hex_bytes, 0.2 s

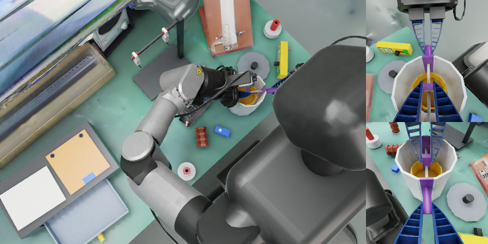R 309 1101 324, -75 66 -6, -8 0 100, 14. L 207 1076 316, 76 64 7, 8 1 -100, 17. Camera 1202, 0 98 19, 100 0 0

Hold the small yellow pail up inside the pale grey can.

8057FE8057F37F57ECAFE7FA7FA7FA800800800B58
